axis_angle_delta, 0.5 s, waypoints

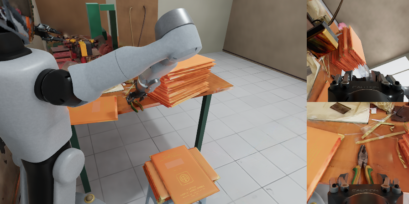R 440 -195 22, 38 46 -81, 77 -64 0, 70. L 459 254 336, 26 -94 -20, -37 -29 88, 46. Camera -380 -614 590, 80 30 -52, 36 -93 1

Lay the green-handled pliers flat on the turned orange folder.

right position: 0.4 0.4 -0.9; rotation: -0.23 0.73 0.64 0.7; gripper: 0.0
left position: 0.0 0.0 0.0; rotation: 0.93 -0.21 -0.31 0.1; gripper: 4.6
